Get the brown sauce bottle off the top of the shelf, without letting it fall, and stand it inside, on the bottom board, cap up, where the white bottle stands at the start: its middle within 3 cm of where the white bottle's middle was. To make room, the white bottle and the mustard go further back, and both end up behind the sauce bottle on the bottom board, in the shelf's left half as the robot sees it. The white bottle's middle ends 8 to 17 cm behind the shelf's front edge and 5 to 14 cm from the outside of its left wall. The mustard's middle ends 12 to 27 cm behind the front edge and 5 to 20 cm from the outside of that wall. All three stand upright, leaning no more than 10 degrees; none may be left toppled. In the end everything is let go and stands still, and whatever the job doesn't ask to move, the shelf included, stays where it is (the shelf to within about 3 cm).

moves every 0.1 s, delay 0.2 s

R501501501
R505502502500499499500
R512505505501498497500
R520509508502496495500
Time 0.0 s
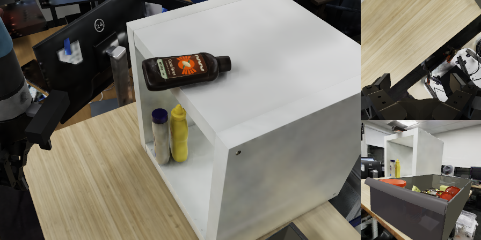C545 R434636352499600501480501402085

R527513513503494493500
R534517517503493492500
R541521521504491490500
R546524525504489488500
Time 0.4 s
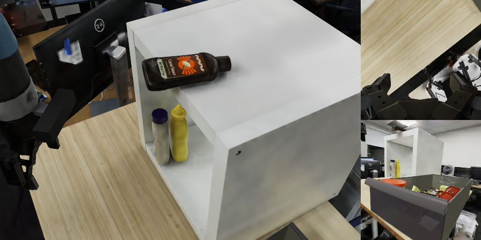C545 R439637354503600503482503402085

R550526528505488486500
R552528532505486485500
R553530535506485483500
R552531538506484482500
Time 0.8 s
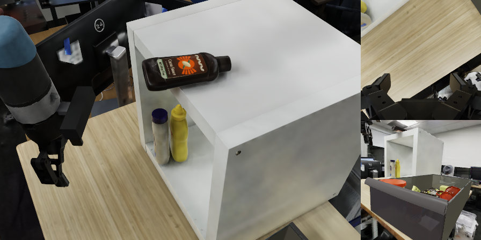C545 R450641359513599507491508401085

R551531541506484481500
R548531543506483480500
R544530544505483479500
R539529545505482479500
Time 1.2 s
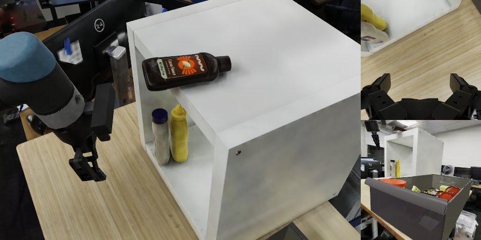C545 R463648368527595514505513401085

R534527545505482478500
R528526545505481478500
R522524544505482478500
R516521543504482478500
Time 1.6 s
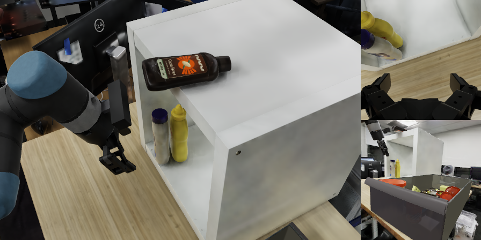C545 R474654378541588523521515404085

R510519542504482478500
R504517540503483479500
R499515537503484479500
R495513534503485480500
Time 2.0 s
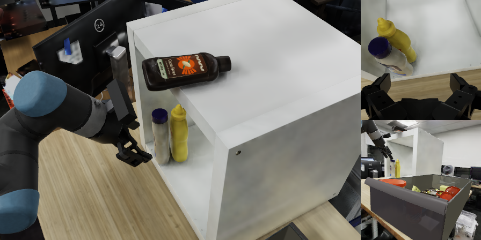C545 R480658388553578533538513408085

R491511531503486482500
R489509527502487483500
R487508524502488485500
R487506521501490487500
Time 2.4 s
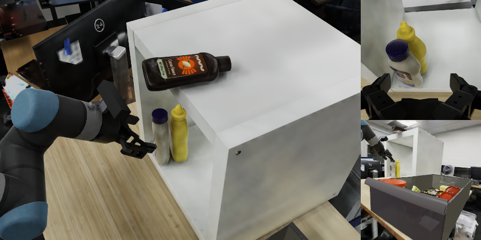C545 R480661396561567542551508414085

R487506517501492489500
R488505514501493492500
R490505510501495494500
R492504507500496497500
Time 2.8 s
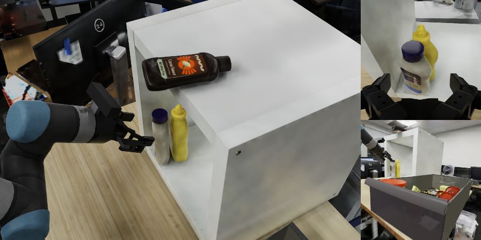C545 R478661401565559548559502419085

R494504504
R495504503
R496504502
R496504502
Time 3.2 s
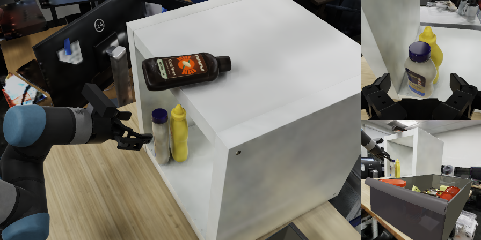C545 R477662403566556551561500421085

R496504501
R497503501
R498502500
hold
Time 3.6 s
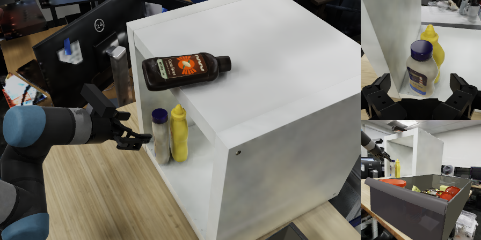C545 R476662403565556551562500421085

hold
hold
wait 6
R507498503504501495484
R512497506507501491484
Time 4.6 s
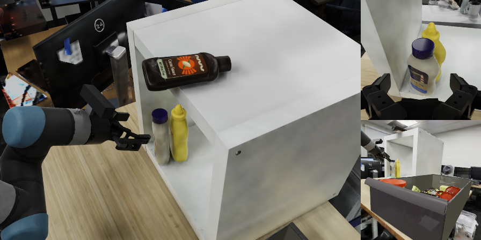C545 R475663403565556551562500422085

R514497507508501490484
R516498509508501489490
R517498510508500490483
R518498510507500491489
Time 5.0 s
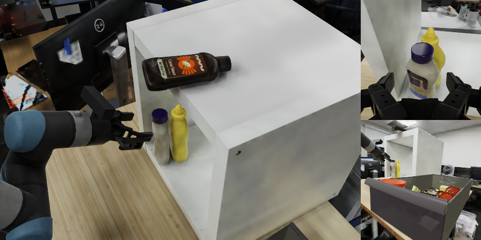C545 R477662405568550553562500421072

R515499509506500493489
R514499509504500495487
R513500508503500497495
R512500509
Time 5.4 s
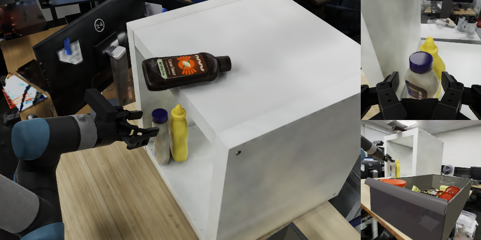C545 R481662407572542556561500421060

R511500509
R510500509
R508500507
R508500507
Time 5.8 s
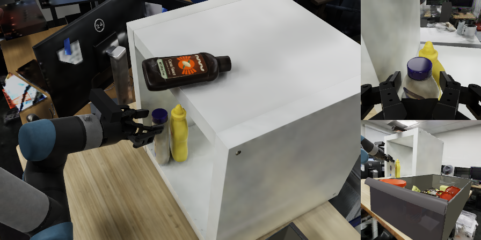C545 R484662409573539557561500421056

R507501506
R507501506
R506501506
R506501506
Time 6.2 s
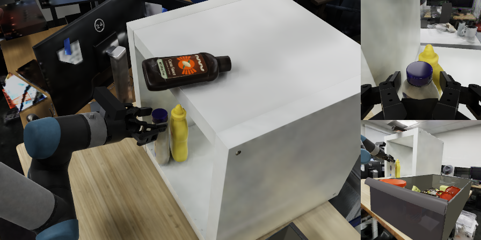C545 R486662410573539557561500421056

R505501506
R505501505
R504501505
R504501504
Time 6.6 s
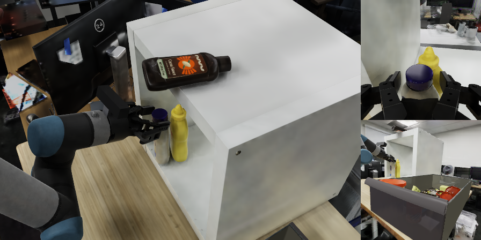C545 R488661411573539557561500421056

R504501504
R503501504
R503501504
R502501503
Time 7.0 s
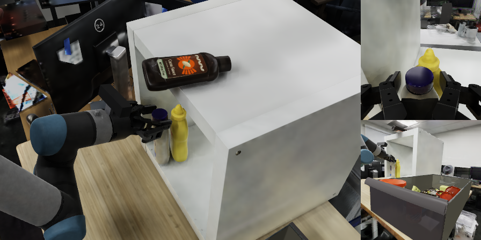C545 R489661412573539557561500421056

R502501503500500500460
R501501502500500500460
R501501502500500500460
hold
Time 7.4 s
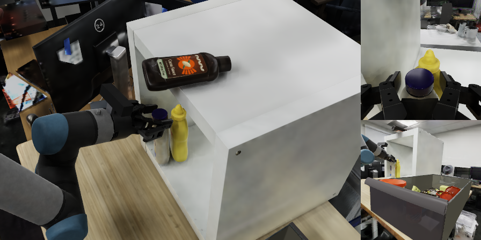C545 R489661412573539557561500421056

R500501501500500500460
R500501501500500500463
R500501501500500500463
R500501501500500500463
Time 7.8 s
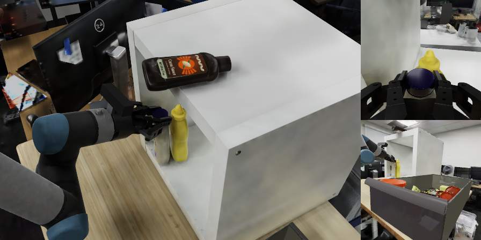C545 R489661413573539557561500421037

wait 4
R499498500
R499495500
R499495499
R499495499
R499495499
R500495500
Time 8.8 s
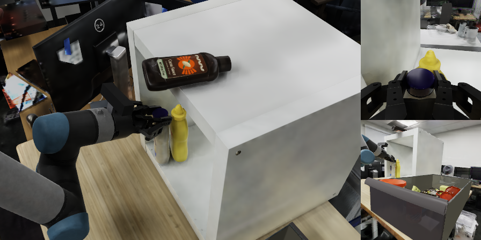C545 R489661413573539557561500421037

R500495500
R500496500
R500496500
R500497500
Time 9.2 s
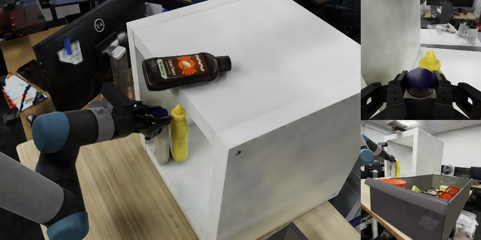C545 R489661413572539557561500421037

hold
hold
hold
hold
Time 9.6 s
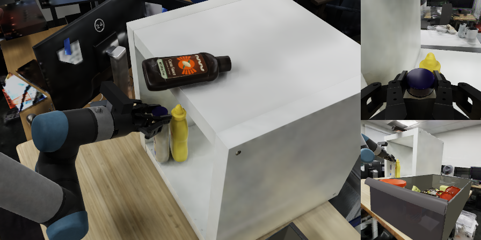C545 R489660413573539557561500421037

hold
R506501501501498498490
R512501502503496496490
R516500503504494495490
R521501503503494495490
R523501503503494496490
R524502503502495497490
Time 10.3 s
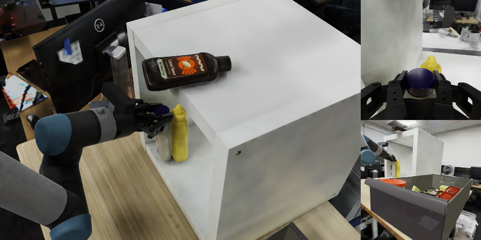C545 R491660414572536560564500423037

R524502503501497498490
R524502502
R523502502
R520503501
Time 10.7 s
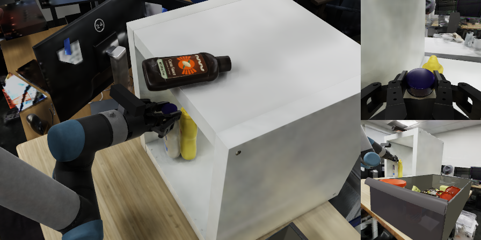C545 R496659415570533564568500426037

R519503501
R518503500
R517503500
R517503500
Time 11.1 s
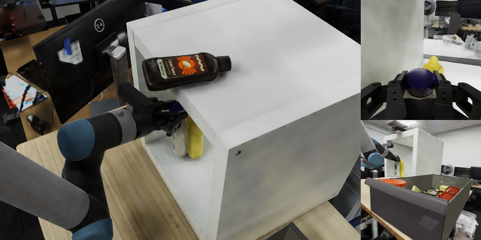C545 R500659417570532564568500427037

R516503500
R513503499
R512504499
R512504499
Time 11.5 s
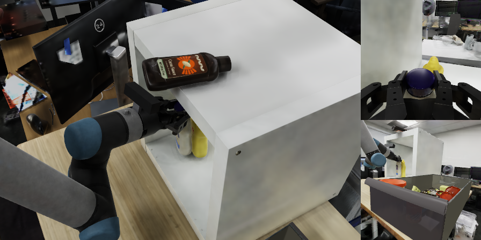C545 R503659417570532564568500427037

R511504499
R511503498
R511503498
R510503498
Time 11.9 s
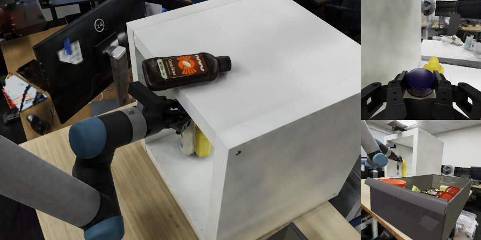C545 R505659418570532564568500427037

R510503498
R509504498
R508504498
R508504498
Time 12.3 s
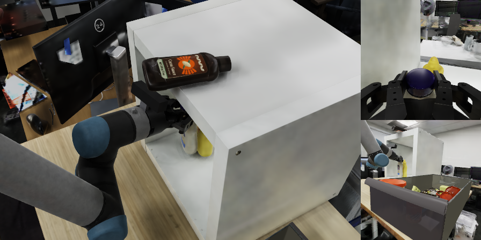C545 R507659418570532564568500427037

R508503497
R508503497
R506504497498500503490
R505506496497500504490
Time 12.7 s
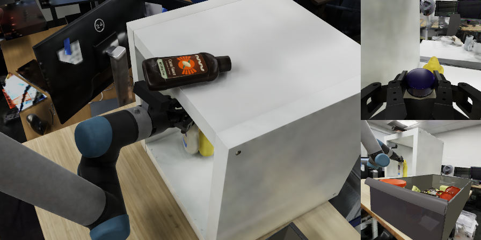C545 R508659418570532564568500427037

R504506496495500506490
R503505496496500504490
R503504496497501503490
R502503496
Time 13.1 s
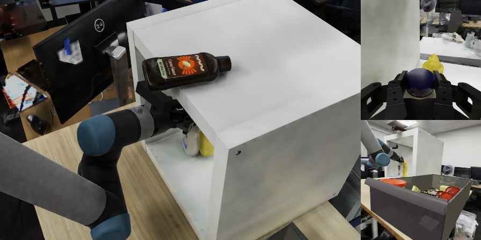C545 R508661418568535564568500427037

R502502496
R502501497
R502501497
R502501497
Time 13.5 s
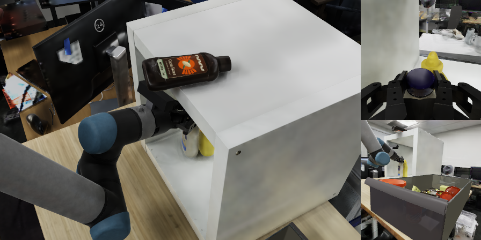C545 R508661418568538563568500427037

R501501498
R501501498
R501501498
R501501498
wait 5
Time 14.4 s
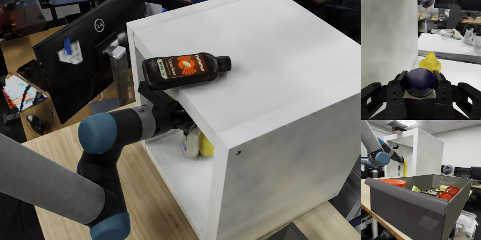C545 R509661417568538562568500426037

hold
R499501500500499500518
R499501500500499500518
R500501500500500500518
R500500500500500500518
R495500496500500500520
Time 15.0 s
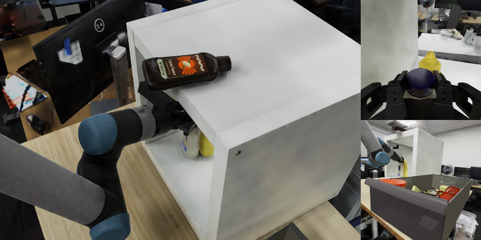C545 R509661417568538563568500427037

R491499492500500500505
R487497489
R484496487
R483494486
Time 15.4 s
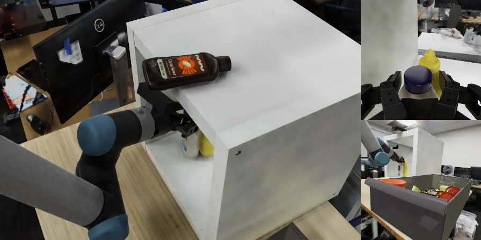C545 R508662416568538563568500426056

R482494485
R482494485
R484494487
R485494488501500499515
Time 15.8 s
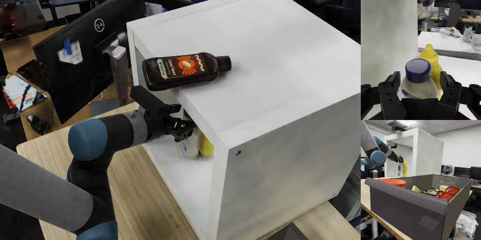C545 R504661413568539562568500426058

R485493488502500498515
R488494491502500498515
R488491490502499498527
R487489490501499499518
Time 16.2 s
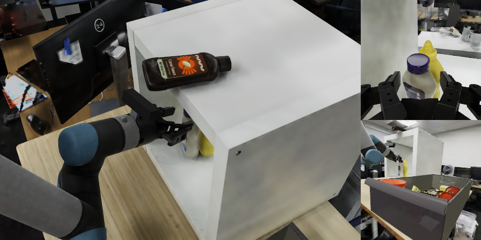C545 R500661409568538562568500426062

R486487489501499499512
R485485488501500499512
R485485488
R484484487
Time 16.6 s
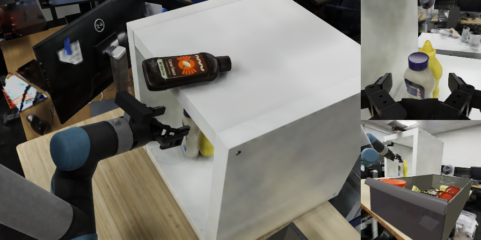C545 R497659407568537563568500427083

R484484487
R487487490
R491491493
R495494497
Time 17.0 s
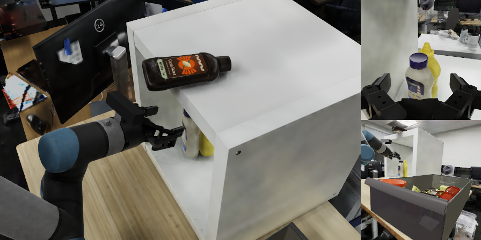C545 R494656403569536563568500426085

R497496499
R498497500
R499498501
R499498501
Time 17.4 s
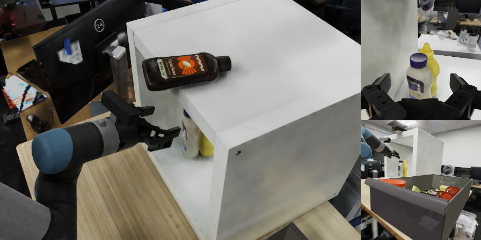C545 R492654402569536563567500426085

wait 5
R497496497499500501500
R494492494498501502500
R491488492497502503500
R489486489497503504500
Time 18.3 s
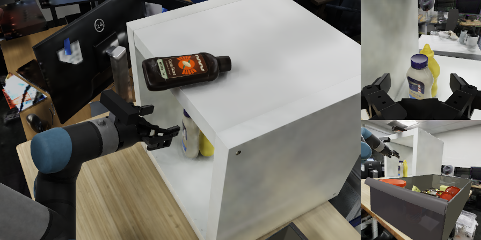C545 R492653402569536563568500426085

R489485488496503504500
R488485487496503504500
R488484487496503504500
R488484487496504504500
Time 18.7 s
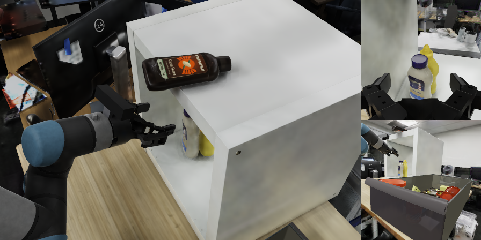C545 R489650400569540561567500425085

R488484487496504505500
R489483486496504505500
R489483487496504505500
R489483487496503505500
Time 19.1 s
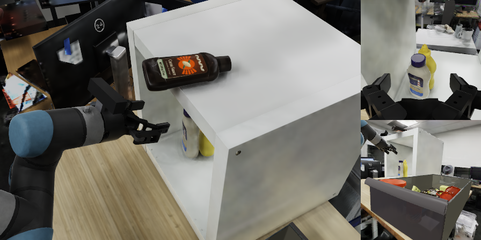C545 R486646397569544558565500424085

R489483487496503505500
R489483487496504505500
R489483487496504505500
R490482487496504505500
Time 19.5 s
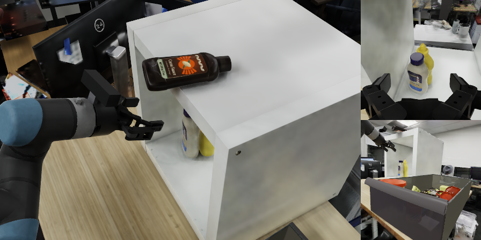C545 R483642394568548555563500422085

R490481487496504505500
R490481488496503505500
R491480488496503505500
R491480488496503505500
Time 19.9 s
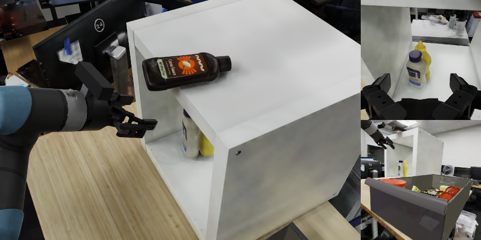C545 R481638392567553551560501420085

R492480488496504505500
R492479488496504505500
R492479488495504505500
R492479488496504505500
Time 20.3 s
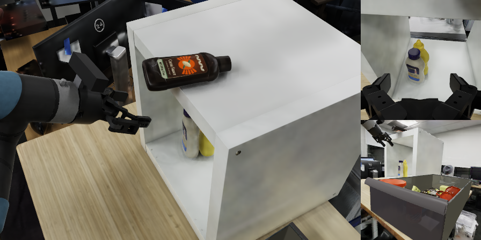C545 R478633389566558548558501419085

R492478489496504506500
R492478490496503506500
R492478490496503506500
R492478490496503506500
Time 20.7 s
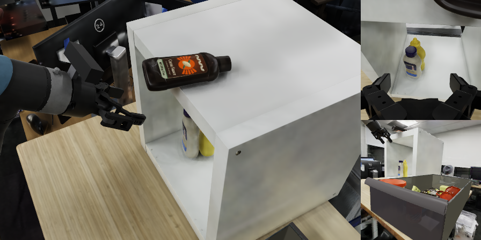C545 R476628386565563543555500417085

R492478490495503506500
R493478490495504506500
R493477491495504507500
R494477491495504507500
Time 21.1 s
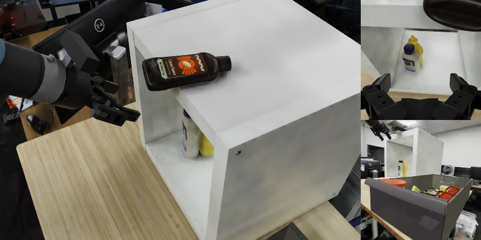C545 R474623383562567540553500415085

R494477492496504507500
R494477492496503508500
R495476493496503508500
R495476493496503508500
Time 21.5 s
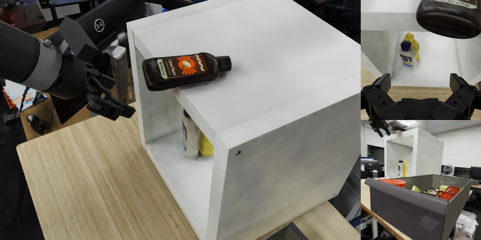C545 R473618381560572535550500413085

R496476493495504508500
R497476493495504508500
R498476494495504509500
R499476494495504509500
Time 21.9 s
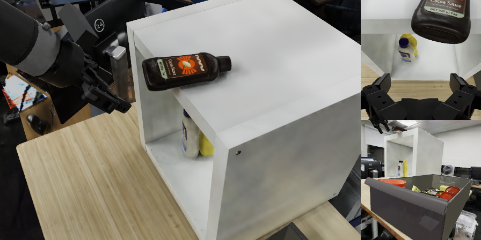C545 R472613379555578530547501412085

R501477495495504510500
R502477495495504510500
R504478496495504511500
R506478497494504512500
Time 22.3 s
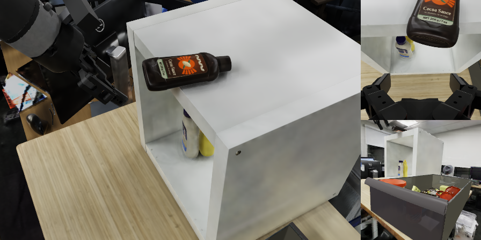C545 R472607377550583525544500410085

R507479498494504512500
R510480499494505512500
R512481500495505512500
R513482500495505512500
